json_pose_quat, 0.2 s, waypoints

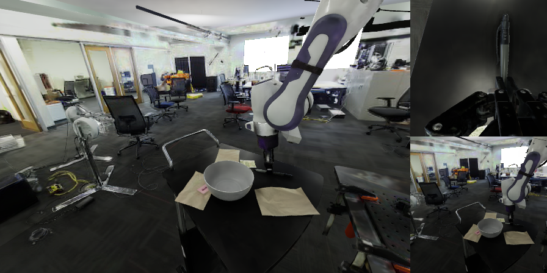R 435 -130 14, -17 -1 -99, -8 100 0, 8. Camera 417 450 420, 42 -81 -42, -90 -44 -5
{"arm": {"position": [0.435, -0.130, 0.014], "rotation": [0.085, 0.039, -0.996, 0.004], "gripper": 0.008}}

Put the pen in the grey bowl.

{"arm": {"position": [0.434, -0.128, 0.033], "gripper": 0.000}}
